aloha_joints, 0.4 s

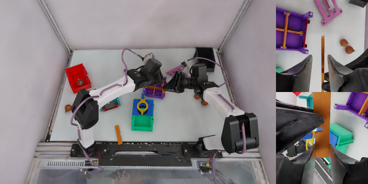R joints 11 78 50 -13 -45 36, 299 -113 192, 40 79 -46, 16 -56 -81, 23. L joints -49 108 91 -25 -12 -54, 347 -85 201, 65 -42 -64, -3 -85 53, 26. Camera -174 13 968, 50 3 -87, 1 -100 -3
[-0.854, 1.877, 1.596, -0.438, -0.215, -0.938, 0.31, 0.193, 1.364, 0.880, -0.220, -0.780, 0.632, 0.28]

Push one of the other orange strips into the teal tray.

[-0.858, 1.877, 1.596, -0.436, -0.216, -0.940, 0.00, 0.193, 1.364, 0.880, -0.220, -0.780, 0.632, 0.00]
